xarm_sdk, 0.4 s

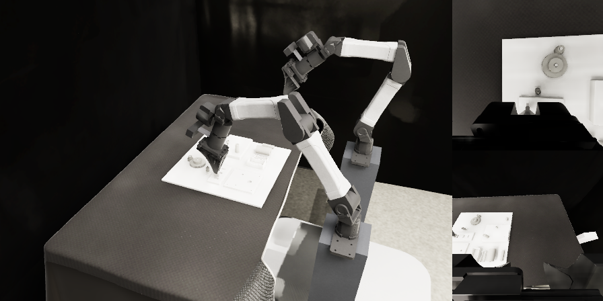R 331 -251 218, 73 0 -68, -1 -100 -1, 74. L 470 164 49, 33 8 -94, 0 -100 -9, 7. Camera 22 1153 819, 33 -78 -53, -92 -39 0
right.set_servo_cartesian([331.0, -250.8, 218.2, -179.1, -47.0, -1.2])
right.set_gripper_position(850)
left.set_servo_cartesian([470.0, 164.4, 49.3, -174.6, -19.2, -2.0])
left.set_gripper_position(84)

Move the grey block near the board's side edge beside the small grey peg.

right.set_servo_cartesian([330.9, -250.6, 217.9, -179.1, -46.9, -1.2])
left.set_servo_cartesian([468.3, 165.7, 40.1, -174.4, -18.7, -2.1])
left.set_gripper_position(0)
